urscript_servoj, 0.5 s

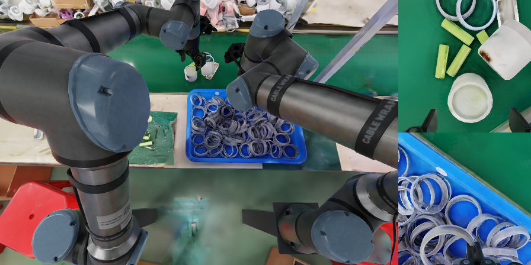R joints -54 -100 -114 -56 90 2, 481 -159 112, 0 1 -100, 56 -83 0, 4. L joints -105 -126 -80 -63 91 22, 645 42 87, 1 1 -100, -61 -79 -1, 76. Camera 69 3 747, 36 0 -93, 1 -100 0
servoj([-0.9370, -1.7449, -1.9954, -0.9690, 1.5739, 0.0300]) # right
rq_move(242) # right
servoj([-1.8290, -2.1940, -1.4040, -1.1079, 1.5832, 0.3922]) # left
rq_move(33) # left

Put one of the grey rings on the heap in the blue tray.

servoj([-0.9376, -1.7751, -2.0202, -0.9164, 1.5740, 0.0292]) # right
rq_move(255) # right
servoj([-1.8210, -2.2416, -1.4201, -1.0518, 1.5654, 0.3866]) # left
rq_move(34) # left
